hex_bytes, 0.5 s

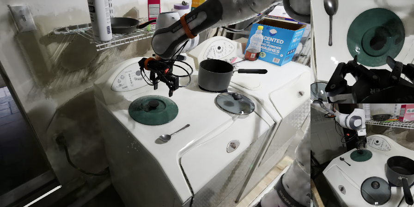R 41 475 753, -1 100 -2, -75 0 66, 88. Camera 567, 0 58 81, 100 -1 0

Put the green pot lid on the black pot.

91D8888657FE80E7F5007
